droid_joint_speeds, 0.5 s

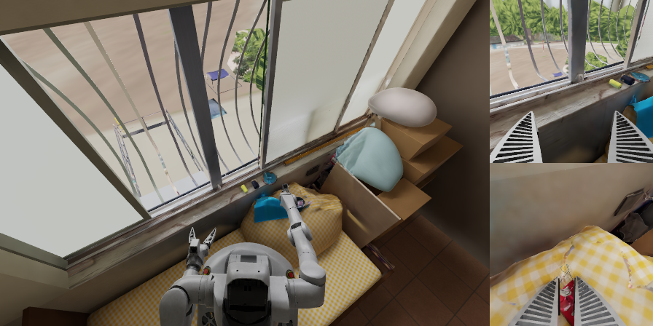R joints -4 -10 -31 -33 33 -40 -17, 741 -290 263, 56 -19 -80, -6 -98 19, 22. L joints 128 -4 -7 -163 -6 18 -5, 336 258 536, 92 1 -38, 1 -100 1, 119. Camera -104 -6 1675, 64 3 -77, 4 -100 -1

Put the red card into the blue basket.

[-0.07, -0.06, 0.05, -0.26, 0.05, -0.16, -0.09, 0.82, 0.00, 0.00, 0.00, 0.00, 0.00, 0.00, 0.00, 0.01]
